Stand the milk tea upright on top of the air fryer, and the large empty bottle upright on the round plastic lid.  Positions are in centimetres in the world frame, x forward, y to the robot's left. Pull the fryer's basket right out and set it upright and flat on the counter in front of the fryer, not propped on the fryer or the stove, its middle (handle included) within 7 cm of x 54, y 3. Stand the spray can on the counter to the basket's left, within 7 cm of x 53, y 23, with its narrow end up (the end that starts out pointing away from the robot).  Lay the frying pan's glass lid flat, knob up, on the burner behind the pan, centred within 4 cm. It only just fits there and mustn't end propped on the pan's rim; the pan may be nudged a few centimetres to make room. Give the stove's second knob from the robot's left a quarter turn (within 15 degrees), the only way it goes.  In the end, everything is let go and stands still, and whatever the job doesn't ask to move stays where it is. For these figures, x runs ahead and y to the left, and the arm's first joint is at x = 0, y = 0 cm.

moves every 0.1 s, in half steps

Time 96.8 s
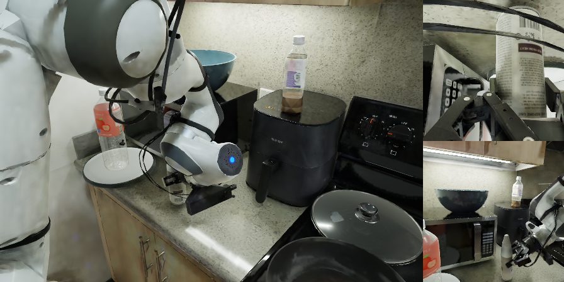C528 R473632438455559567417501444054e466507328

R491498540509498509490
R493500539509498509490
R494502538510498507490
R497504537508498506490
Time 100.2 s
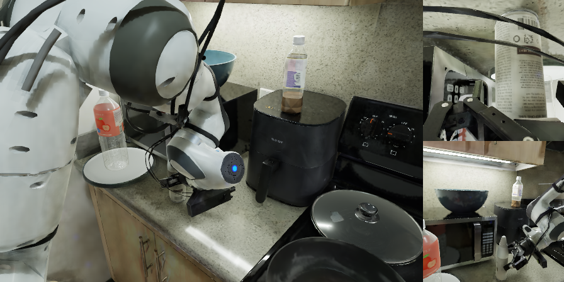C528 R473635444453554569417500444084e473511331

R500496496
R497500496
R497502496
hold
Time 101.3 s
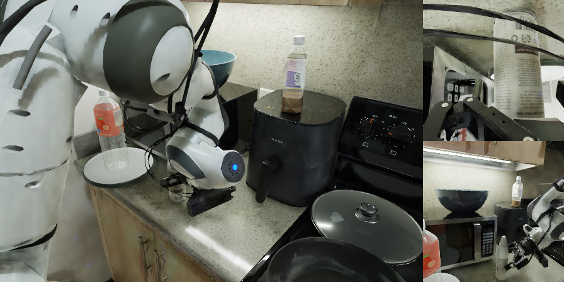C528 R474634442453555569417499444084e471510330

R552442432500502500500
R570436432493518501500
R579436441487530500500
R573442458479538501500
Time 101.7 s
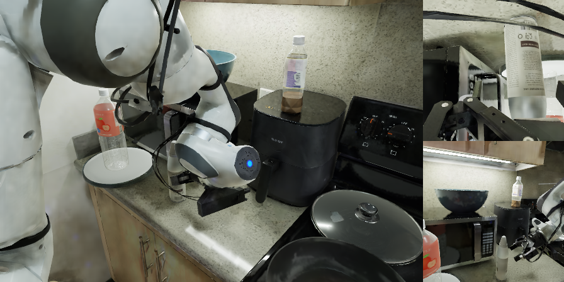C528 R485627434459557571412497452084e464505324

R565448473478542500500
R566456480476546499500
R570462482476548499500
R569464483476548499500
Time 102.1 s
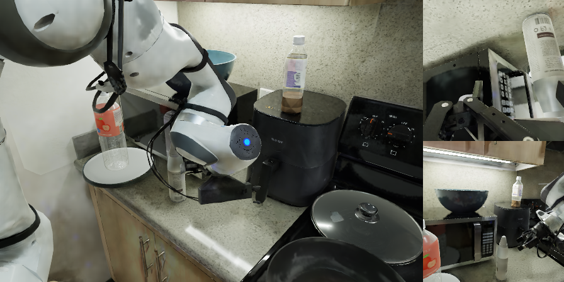C528 R496620431475566571404491474084e454501321

R568466485476548499500
R568468485475548501500
R567468487475548501500
R570468491478548500500
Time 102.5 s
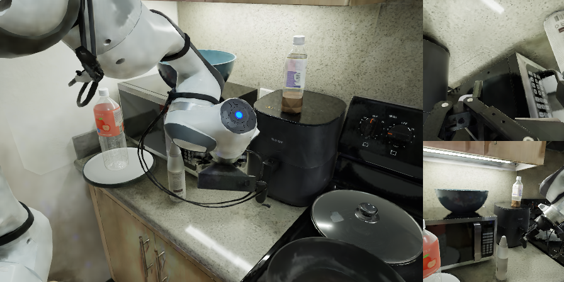C528 R506615428491575566401489499084e448500319

R573468497478548500500
R577470503479548501475
R581472508479548501475
R588478513481550502479
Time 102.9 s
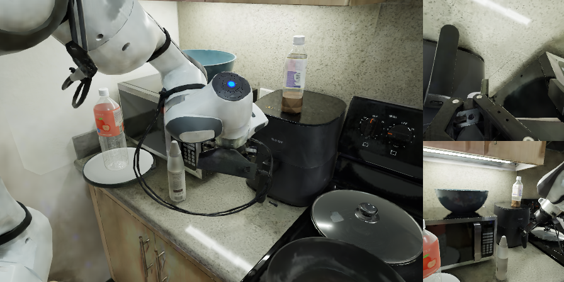C528 R517611426507583555403492525066e447499318

R592484518481550502489
R594492523485546503500
R575500525491534504500
R576506527493532505500
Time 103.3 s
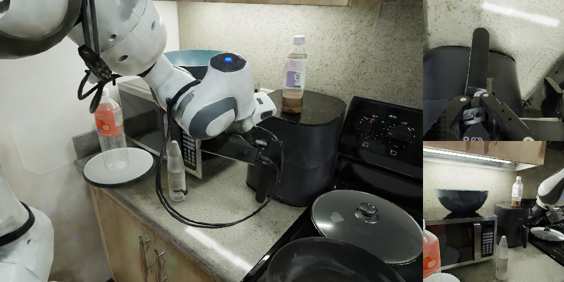C528 R528608426519588543411498546060e450500319

R564510528496524507500
R561512531495524506500
R553516532494520508500
R548516533494518508500
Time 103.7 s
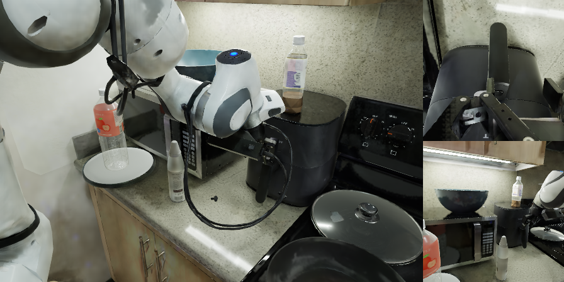C528 R536608427525590536418500557060e456501320

R542516532496514507500
R536516530496512507500
R529518526496508507500
R526518524496506507500
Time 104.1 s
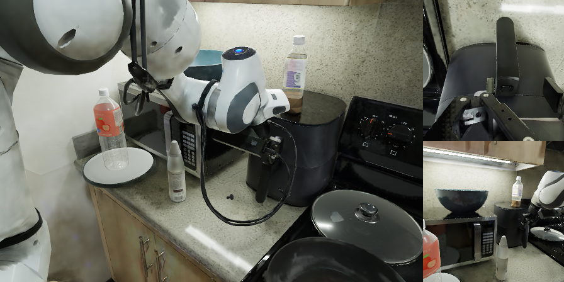C528 R540608428526591533422500562060e460503321

R526518524495506506500
R527518523495506504500
R528518523495506504500
R522518523497504505500
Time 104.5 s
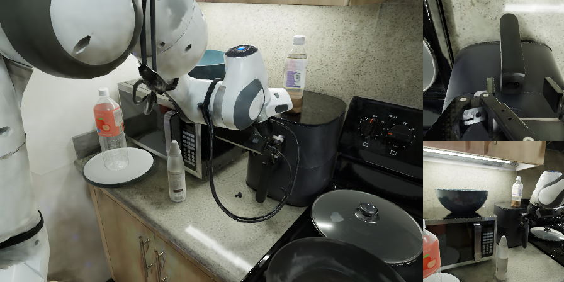C528 R542608429528591530424501565060e462503322

R517518520497502505500
R513518518
R510518516
R510518516
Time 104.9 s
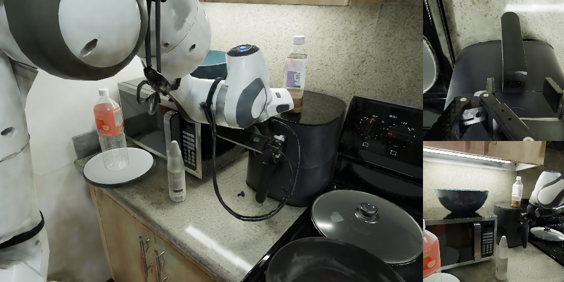C528 R543609429528591530425501566060e463504323

R510518516
R508516515
R507512513
R504506506
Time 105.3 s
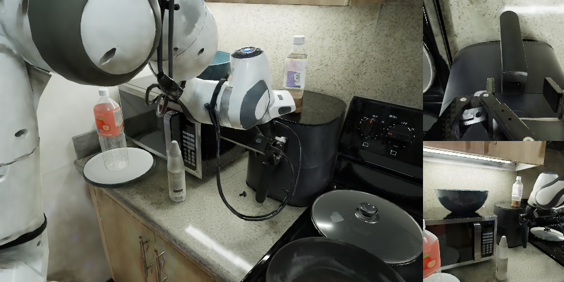C528 R544611431526592529425500566060e466505324

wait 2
R497496496
R497496496
R497496496
R498496495
R498496495
R498496495
R498496495
R498496495
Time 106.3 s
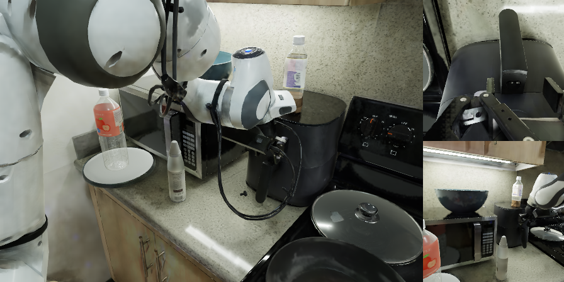C528 R544611432525592529425500566060e467506325

R498498495
R498500495
R497502496
R497502496
R497502496
R497502496
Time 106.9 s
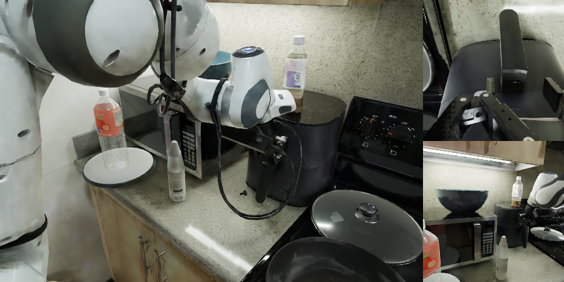C528 R544611432526592529425500566060e466505325

hold
hold
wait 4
R506514505
R510528512
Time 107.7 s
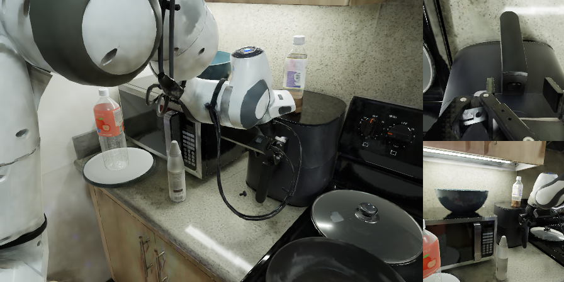C528 R544611431526592529425501566060e466505325

R515542519
R518552527
R517556533
R517550538505502503500
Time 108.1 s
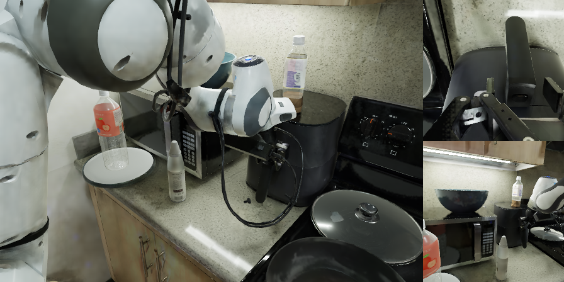C528 R545617430526593527424502565060e469507326

R519542539505504503500
R519530539506504501500
R519524539506504501494
R517524538506504501494
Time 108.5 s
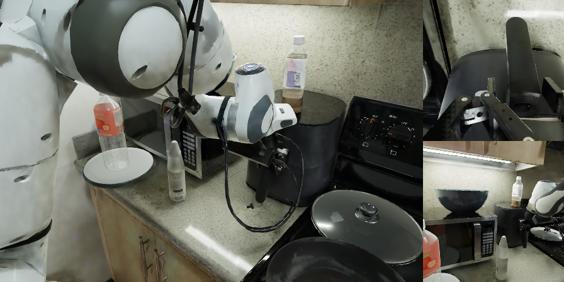C528 R546620432525593528424502564056e472509328

R517524538504504500500
R518526536504504500500
R516524535506504501500
R514520534505504503500
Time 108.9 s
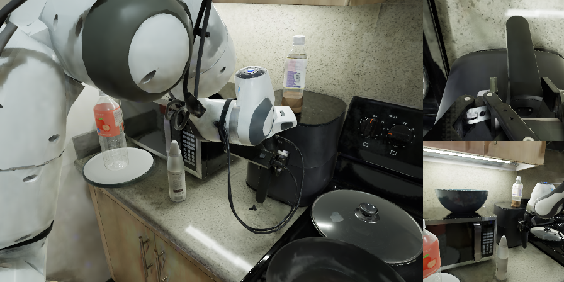C528 R547622433526593528424502564054e473510329

R511516530505504503500
R512512529504504500500
R511510528
R511510528
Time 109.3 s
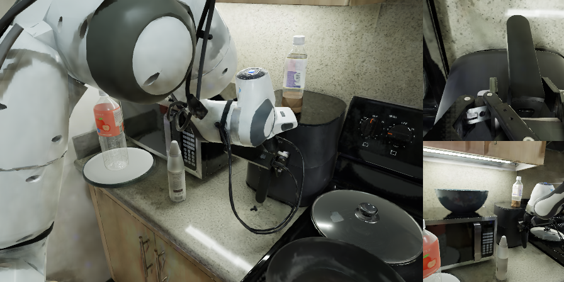C528 R547623433526593528424502565054e474511329

R509510527505504503500
R508510524
R507508517
R505504512
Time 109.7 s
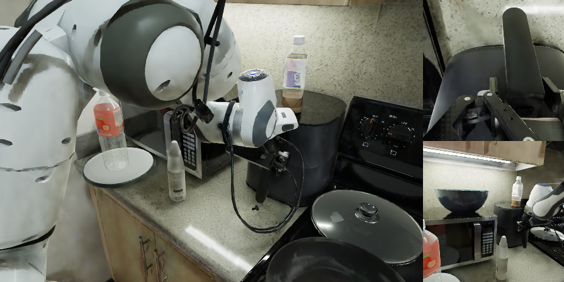C528 R548624436525592529425500566054e476512331

R502500505
hold
R496496498
R496496495
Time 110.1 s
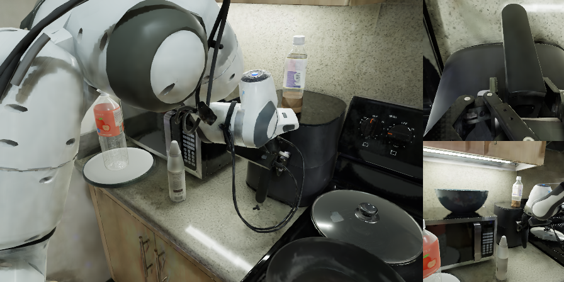C528 R549624437525592530425499566054e477513331

R496498495
R496498495
R496498495
R496498494
R498498495
R498498495
R499498493
R499498493
R499498493
R498498495
R496498494
R496500494
R497500496
hold
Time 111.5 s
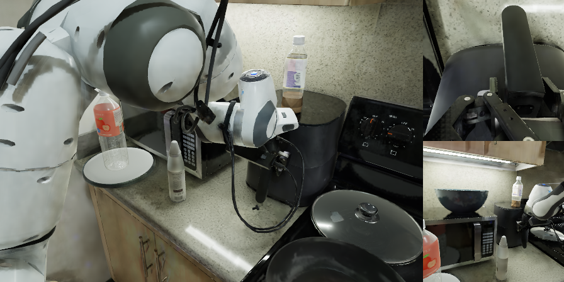C528 R548624436525592530425499566054e476512331

R500502500500500500460
R500504500500500500460
R502504501500500500460
R502502501500500500460
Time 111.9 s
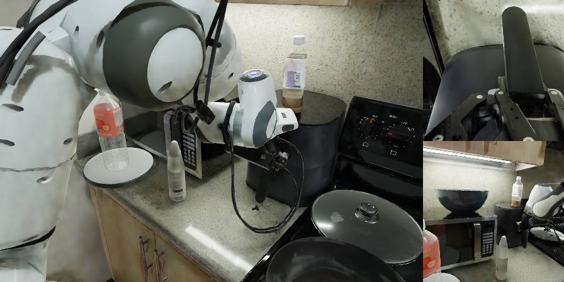C528 R548624436525592529425500566034e476512331

R501502503500500500466
R501502503500500500466
R494502495500500500466
R485500486
R468502466
R451502446
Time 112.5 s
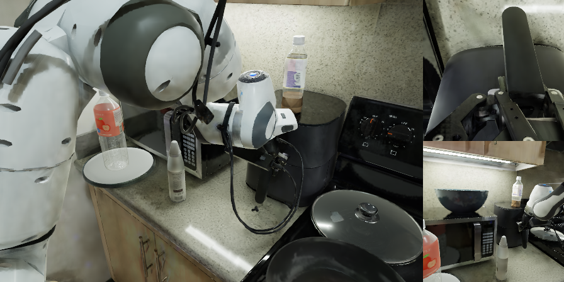C528 R547624435525592530425499566034e475511330

R435500429
R422500415
R417498408
R413496406
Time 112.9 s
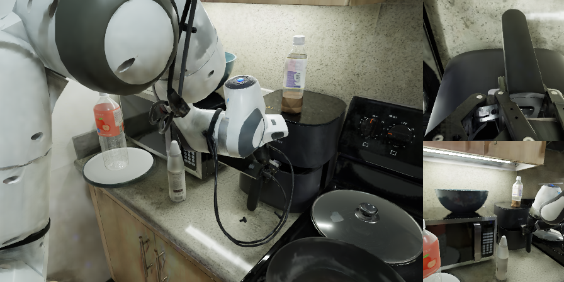C528 R539625426525592530425499566034e469507325

R436494427
R441490427
R442486428
R459484448
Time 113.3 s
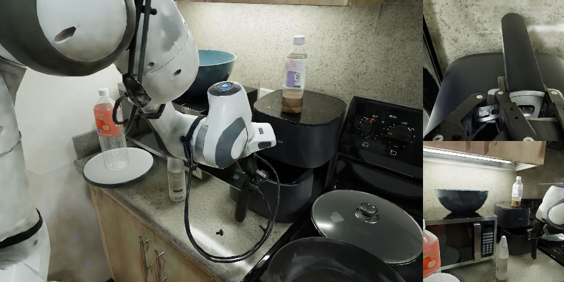C528 R529627416523593528425499566034e460502321

R455480443501498494490
R452476440503498495490
R467474454504498493490
R461470449504498493490
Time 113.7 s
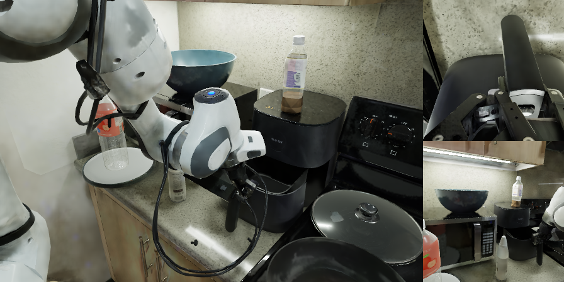C528 R522628407523593528425498566034e451500318

R457466447504498493490
R470464462505498491490
R463462459505498491490
R458462454505498491490
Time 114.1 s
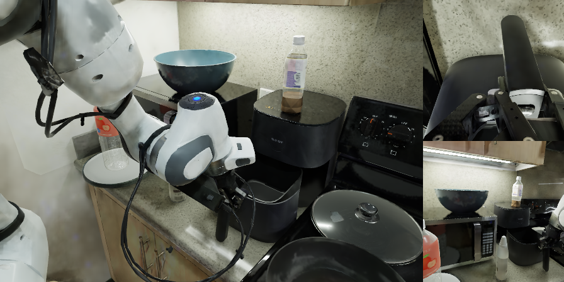C528 R514629399522594526426499567034e442498315

R472460468506496492490
R470460476507496490490
R467460485507496490490
R466460496507496490490
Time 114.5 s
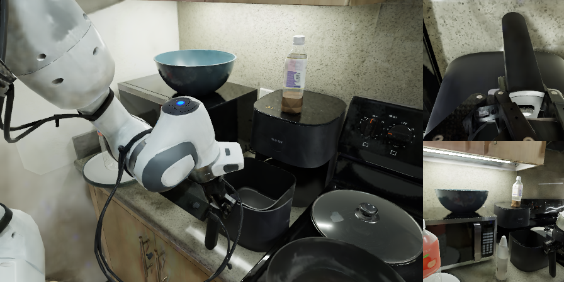C528 R508628394523594526425500567034e434498311

R462466501506496492490
R470472505505498494490
R474472511507498495490
R477472515506498496490
